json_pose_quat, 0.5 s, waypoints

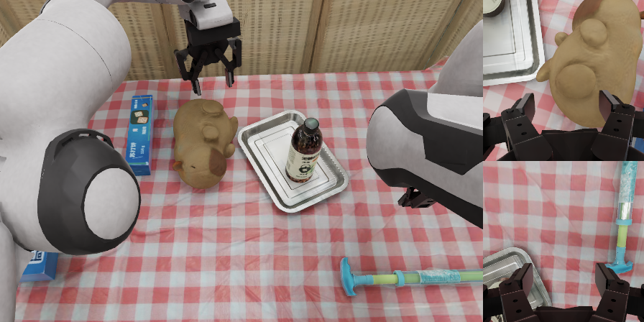R 470 -269 205, 3 -1 -100, -99 -11 -3, 60. L 712 77 163, -28 -9 -96, -41 91 3, 62. Camera 152 -11 775, 52 2 -85, 5 -100 0
{"right": {"position": [0.470, -0.269, 0.205], "rotation": [0.007, -0.744, 0.668, -0.013], "gripper": 0.060}, "left": {"position": [0.712, 0.077, 0.163], "rotation": [0.147, 0.210, -0.966, 0.016], "gripper": 0.062}}

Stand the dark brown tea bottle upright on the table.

{"right": {"position": [0.475, -0.268, 0.202], "rotation": [-0.002, -0.738, 0.674, -0.001]}, "left": {"position": [0.721, 0.077, 0.160], "rotation": [0.141, 0.186, -0.972, 0.032]}}
